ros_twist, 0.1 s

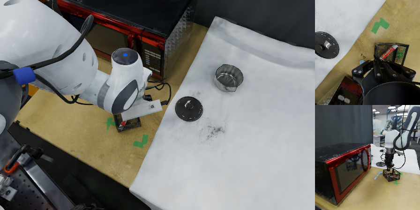R 570 -21 52, 0 0 -100, -84 54 -1, 6. Camera 347 -321 830, 34 29 -89, 65 -76 0

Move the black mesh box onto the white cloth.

twist: {linear: {x: -0.009, y: 0.000, z: 0.021}, angular: {x: 0.09, y: 0.07, z: 0.01}}
gripper: {position: 0.000}
